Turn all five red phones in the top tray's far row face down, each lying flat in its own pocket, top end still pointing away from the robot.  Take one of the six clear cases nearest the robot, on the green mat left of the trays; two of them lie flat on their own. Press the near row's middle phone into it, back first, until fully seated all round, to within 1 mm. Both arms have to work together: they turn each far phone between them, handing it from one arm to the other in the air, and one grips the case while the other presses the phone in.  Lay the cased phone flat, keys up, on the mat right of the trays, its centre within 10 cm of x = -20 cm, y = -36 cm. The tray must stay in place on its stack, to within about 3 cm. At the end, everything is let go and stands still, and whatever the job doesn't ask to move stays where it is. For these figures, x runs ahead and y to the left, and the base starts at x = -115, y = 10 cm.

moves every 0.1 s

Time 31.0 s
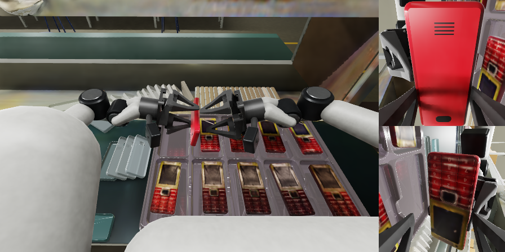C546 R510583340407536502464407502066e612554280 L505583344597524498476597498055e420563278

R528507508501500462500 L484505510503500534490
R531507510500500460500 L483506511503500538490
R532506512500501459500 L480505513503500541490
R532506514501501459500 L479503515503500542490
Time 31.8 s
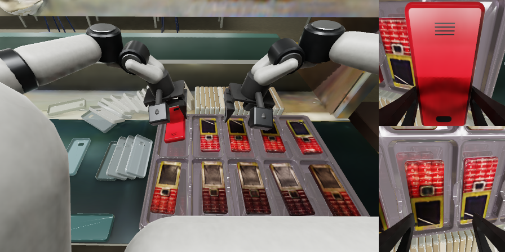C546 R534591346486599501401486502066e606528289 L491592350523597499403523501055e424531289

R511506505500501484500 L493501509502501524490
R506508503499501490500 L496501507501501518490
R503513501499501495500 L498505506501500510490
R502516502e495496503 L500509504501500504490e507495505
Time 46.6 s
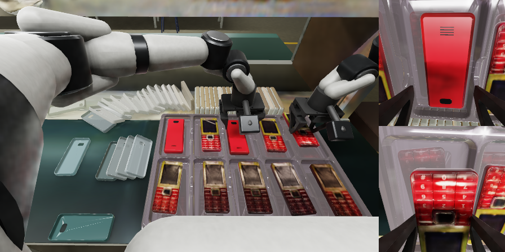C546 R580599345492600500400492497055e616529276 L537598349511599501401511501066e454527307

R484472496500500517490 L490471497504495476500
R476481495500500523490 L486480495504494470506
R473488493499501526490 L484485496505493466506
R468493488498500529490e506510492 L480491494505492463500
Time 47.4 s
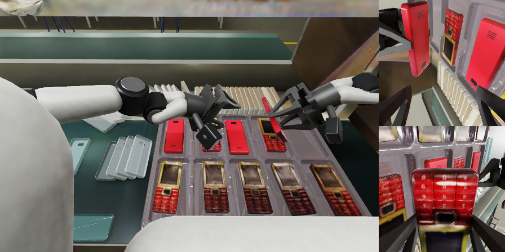C546 R553585341419559501441419499055e620539271 L528582343589539522461592496071e421535284

R464493490498501533490 L486491490504494467500
R467493492499500530490 L490492493503495473500
R467491492499500529490 L492494494502497479500
R472491494499500525490 L500494498502498487500e496529492
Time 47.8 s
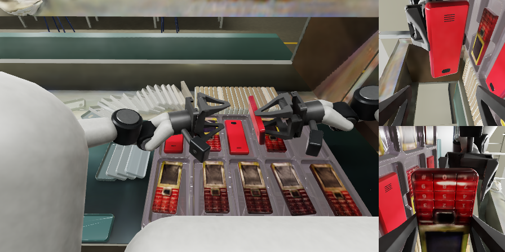C546 R540581337402521502479402501055e619555269 L524578341596504528496600500071e419544279

R476492495499500521490 L506497500501498493500e498528494
R484493498500500515490e487542494 L513502498
R488493498501500511490e486539493 L515504501
R493498496499500506490 L513499502
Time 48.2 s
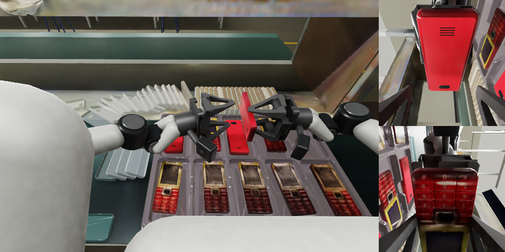C546 R534579337400501504499400500055e615569267 L528578342596499529501600500071e419552279

R496500496 L508499502e502520497
R499499498e496508499 L503501502e500518495
R499498499e496507500 L504502496
R499499498 L504502494
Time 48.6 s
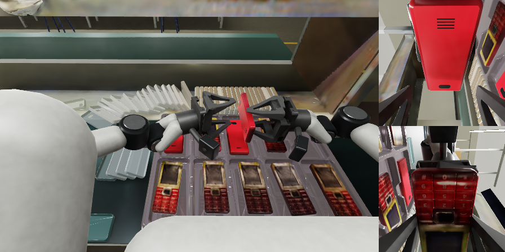C546 R534579337400500504500400500055e614572266 L528578344595499531500600500071e419556278

R499500497 L503499497
L503499497
L503499497
L502499498
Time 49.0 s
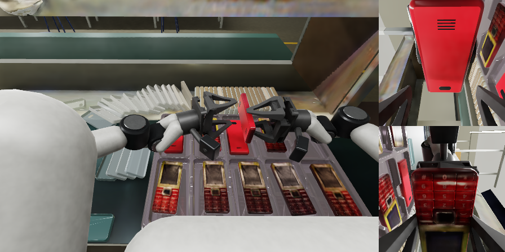C546 R534579337400500503500400500055e614572266 L529578343595500530500600500071e419556278

hold
hold
hold
L504500501
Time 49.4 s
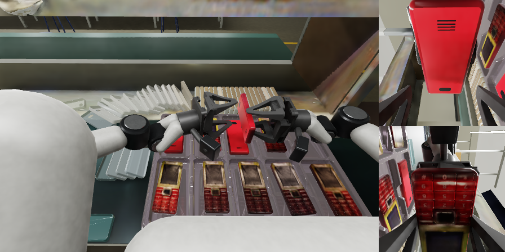C546 R534579337400500503500400501055e614572266 L529578343595500530500600500071e420557278

L508500502500501500500
L513500504500502500500
Re495509499 L516501507499502501500e511524504
Re494510499 L514500507e510525501
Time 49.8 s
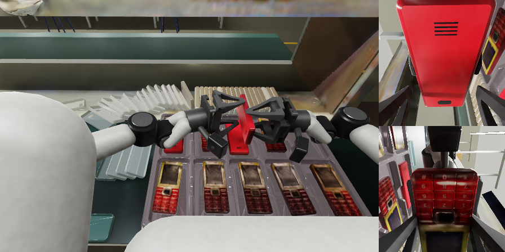C546 R533579336400500502500400501055e613573265 L534578345596501528499600500071e422562280

L511500504
R501499502 L507502498499501499473
R501500502 L502500500500501500473
L500499501500501500485
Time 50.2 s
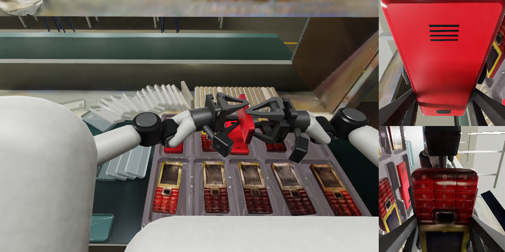C546 R533579336400499502501400501055e613574265 L537579345596501527499600500055e424566280

L500498500500500499490
L500498500500500499490
L499499501500500499490
R501500501501500500514
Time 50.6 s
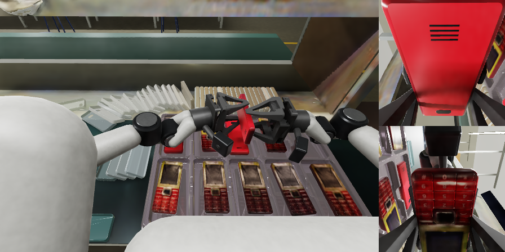C546 R533579336400499502501400501056e612575265 L537579345596501527499600500055e424566281

R501500500501500500513
R500499500500500500509
R499500499
hold
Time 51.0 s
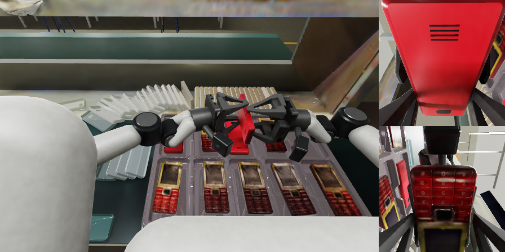C546 R534578337400499503501400500066e612575265 L537579345596501526499600500055e424566281

hold
R506499501500502500500 L501499500500500501490
R512499502500503500500 L502500500500500502490
R527500504501507499500 L509502501500500509490e502502502
R538496506502510500500 L515504503501500515490e504499506
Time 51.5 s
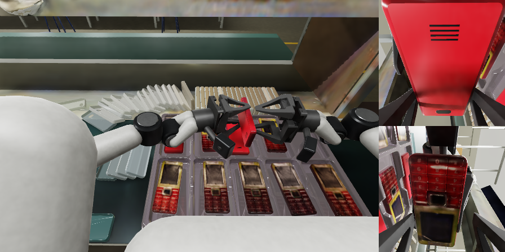C546 R541578338400502510498400498066e614574261 L539581345596509526491600498055e425566282

R551498507501514500500 L525501503502500521490
R559499508501517500500 L530503506502499527490
R567501509501519499500e500508470 L538501506503500533490
R572502510501520499500e495513475 L542501508503500537490
